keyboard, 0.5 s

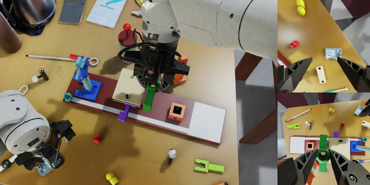R 36 668 318, -7 97 -25, -96 0 28, 32. L -225 777 177, 0 100 2, -76 1 -65, 84. Camera 834, 0 91 41, 100 0 0

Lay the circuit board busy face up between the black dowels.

R> x32 L> a15 s8
